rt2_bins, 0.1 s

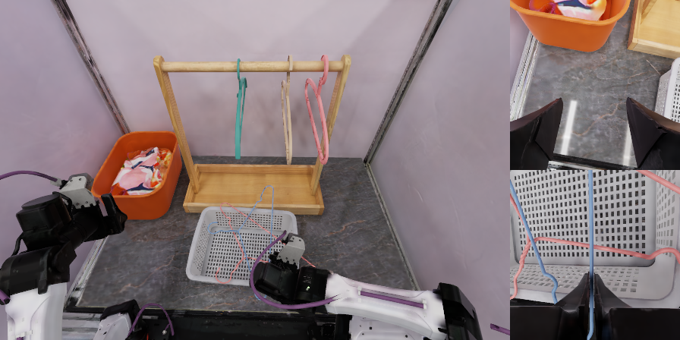R 143 -86 122, 70 19 -69, -8 -94 -34, 4. L 210 349 298, 85 13 -51, 19 -98 7, 68. Camera -116 -66 849, 68 4 -73, 4 -100 -2

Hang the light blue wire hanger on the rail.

0 127 126 134 125 129 129 255 128 128 128 128 128 128 51
